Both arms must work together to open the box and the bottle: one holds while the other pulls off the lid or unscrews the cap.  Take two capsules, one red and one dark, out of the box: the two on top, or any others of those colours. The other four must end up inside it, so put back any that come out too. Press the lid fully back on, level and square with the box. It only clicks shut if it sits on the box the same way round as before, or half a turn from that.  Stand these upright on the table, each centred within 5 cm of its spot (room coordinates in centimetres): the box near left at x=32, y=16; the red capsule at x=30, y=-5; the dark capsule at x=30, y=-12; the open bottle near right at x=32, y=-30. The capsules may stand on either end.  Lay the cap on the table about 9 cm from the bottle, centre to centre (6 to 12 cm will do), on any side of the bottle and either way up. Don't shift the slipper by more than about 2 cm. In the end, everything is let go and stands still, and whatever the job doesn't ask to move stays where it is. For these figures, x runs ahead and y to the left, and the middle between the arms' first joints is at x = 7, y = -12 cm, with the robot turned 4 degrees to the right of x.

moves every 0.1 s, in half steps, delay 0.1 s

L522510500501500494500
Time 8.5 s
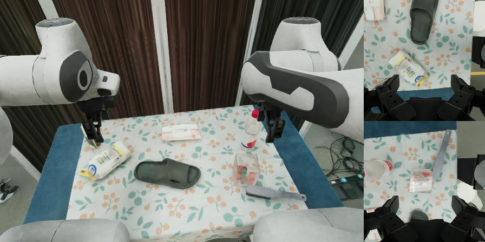C547 R563638360500600497503497400085e569550244 L439632359499600503504503400085e443552238

L544522501499502488500
L574538502498502480500
L588546506499502476500
L602552507499502470500
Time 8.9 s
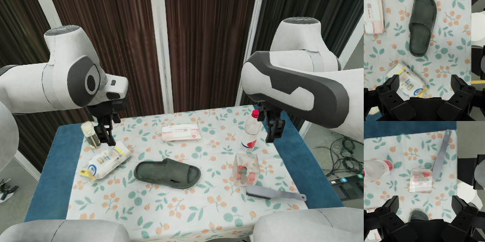C547 R563638360500600497503497400085e569550244 L450637359509600502503502400085e441551239

L608554506500502468500
L610556506500502468500
L610556508500504468500
L612556509500504468500
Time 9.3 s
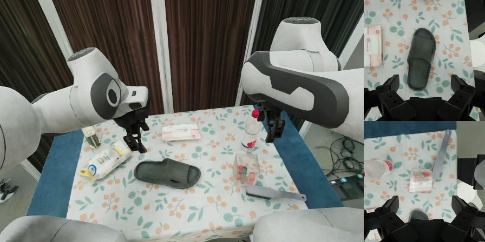C547 R563638360500600497503497400085e569550244 L473648360532595501501501400085e437548248

L610554508500502468500
L612554509500502468500
L612554507500502466500
L612556511500502468500
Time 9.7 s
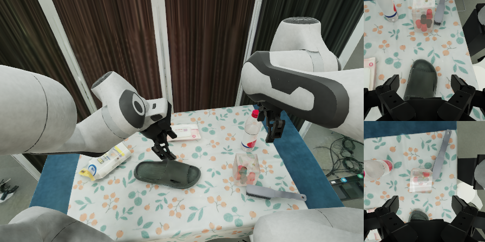C547 R563638360500600497503497400085e569550244 L496660360553585499499500400085e437544265

L612554511500502468500
L611552513500502468500
L609552512500502466500
L595548511499502472500
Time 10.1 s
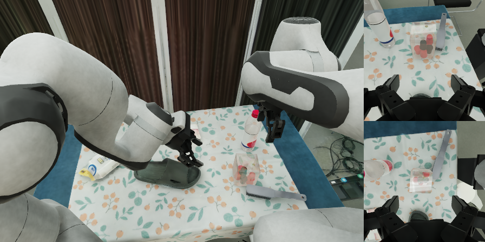C547 R563638360500600497503497400085e569550244 L520671361571570497496499400085e448544286

L584546507500502478500
L570540504501500488500
L562540503
L546532503
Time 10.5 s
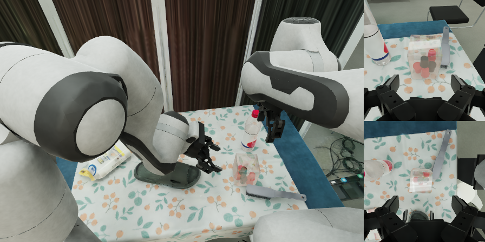C547 R563638360500600497503497400085e569550244 L535679362580560496495499400085e459549299

L534524504
L514510504
L504504500
hold
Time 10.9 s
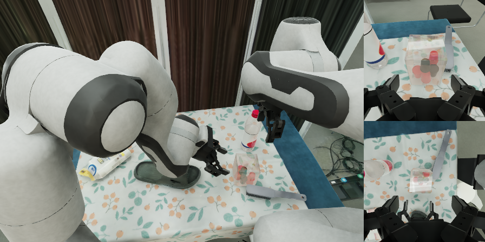C547 R563638360500600497503497400085e569550244 L542685362580560496495500400085e465552304

hold
R498524500502502504500 L510506499
R494546501501504510500 L518512498500502500500
R494570501502506514500 L526518499
R491570505502506514500 L526520501500502502500
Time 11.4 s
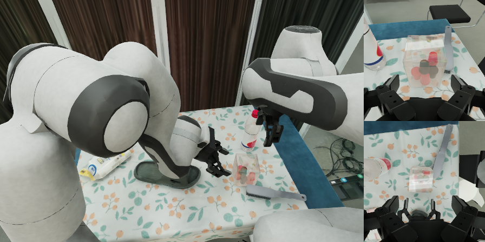C547 R563643359497600497501497400085e569550244 L544685361580560496495500400085e466552304

R491570505504506515500 L524520501
R490568503502506514500 L526520499
R492570503502506514500 L526522501
R489570505502506514500 L526522501
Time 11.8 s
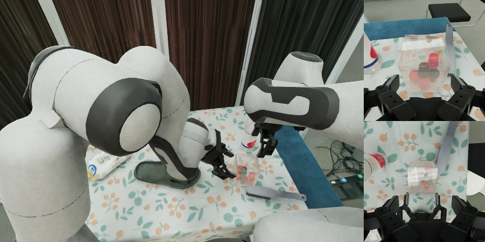C547 R561659360485599499496499400085e571548251 L550690361579560495494499400085e471555307

R491568505505504513500 L526520501
R494568503503504510500 L528520501
R496554504501502506500 L526520501
R498540504 L524520501
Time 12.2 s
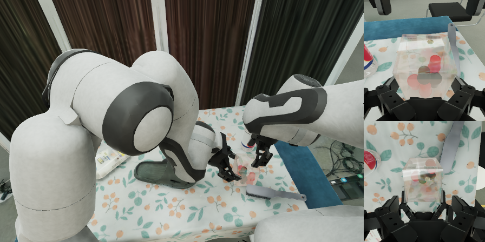C547 R560673360478597501493500400085e572545261 L555694361579560495494499400085e474558310

R500516504 L512512501
R500504502 L504504502
L500500502500500500460
L500500502500500500460
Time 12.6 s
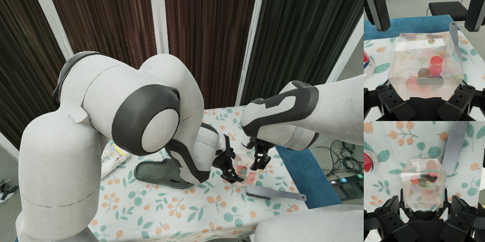C547 R560677360477597501493500400085e573544266 L557696360579561495494499400084e477560311

L500500500500500500460
L500500500500500500460
L500500500500500500460
L500500500500500500460
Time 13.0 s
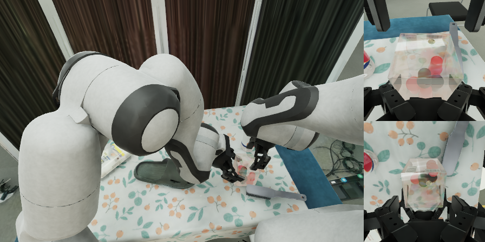C547 R560677360477597502493500400085e573544267 L557696361579561495494500400079e477560311

R498508502
R498518502
R498526502
R500526502
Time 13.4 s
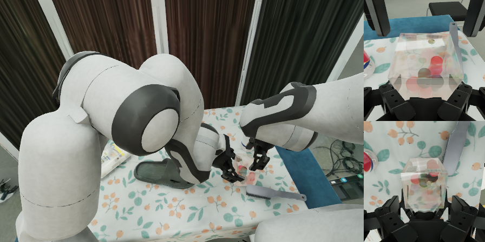C547 R559679360477597502493500400085e573544269 L557696361579561495494500400079e477560311

R500522502
R500522502
R500524500
R500522500
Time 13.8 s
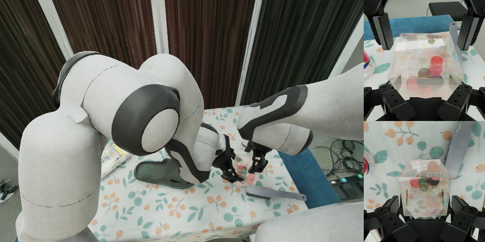C547 R559684361477597502493500400085e572543274 L557696361579561495494500400079e477560311

R500514500
R500504500
hold
hold
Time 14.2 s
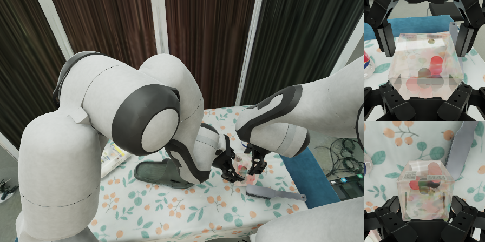C547 R559686361477597502493500400085e572543278 L557696361579561495494500400079e477560311

R500500500500500500460
R500502500500500500460
R500502500500500500460
R500502500500500500460
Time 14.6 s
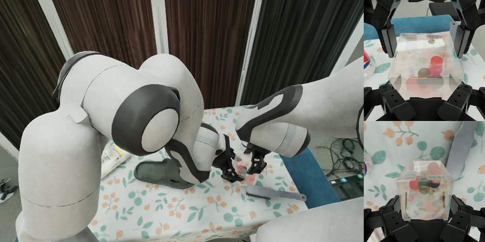C547 R559686361477597502493500400077e572543277 L557696361579561495494500400079e476560311

R500502500500500500460
R500502500500500500460
R500500500 L502506500
L502510500
R500496500 L502514500
R500494500 L502518500
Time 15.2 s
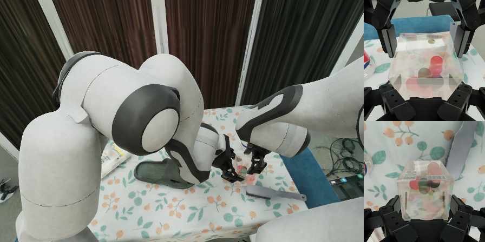C547 R559686361477597502493500400076e572543277 L557696361580560495494500400079e477560311

R500488500 L500518500
R498482498 L500518500
R498476498 L498514500
R496470500 L496508502
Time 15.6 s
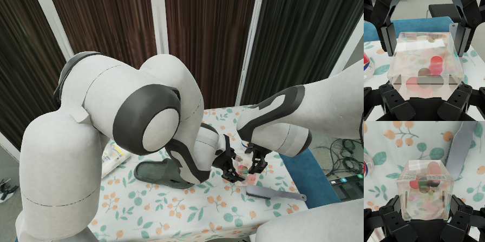C547 R560684361477597502493500400076e572543276 L558696361580559495494500400079e477561312

R496476500 L496506502
R502484498 L496506502
R504486498 L494504501
R502484498 L494502501
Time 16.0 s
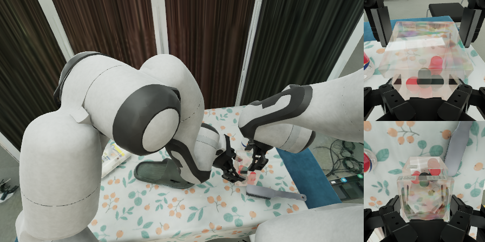C547 R559680361476597502493501400076e573543270 L558696361580560495494500400079e477560312

R502484500 L494502499
R502490500 L496502500
R502494498
hold
